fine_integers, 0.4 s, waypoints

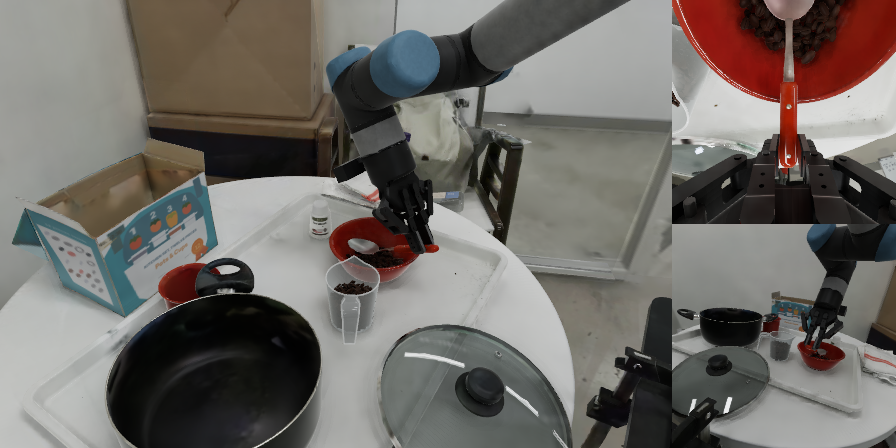R 527 -191 107, -53 8 -84, -14 -99 0, 16. Camera 288 400 544, 47 -69 -55, -83 -56 0
52740,-19146,10685,-29669,2148,8660,1618

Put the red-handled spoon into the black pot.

52962,-19223,17862,-29738,2178,8546,0
